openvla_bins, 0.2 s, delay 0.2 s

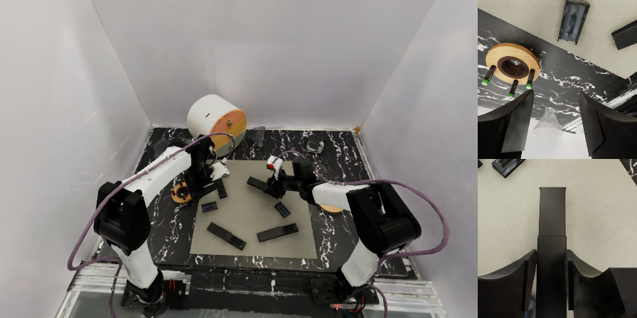R 117 114 864, -76 -1 65, 48 -69 55, 34. L -164 128 790, 6 58 81, 44 71 -54, 54. Camera 817, -3 -62 -78

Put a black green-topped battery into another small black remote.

136 115 138 129 139 142 52 119 126 129 128 134 146 155
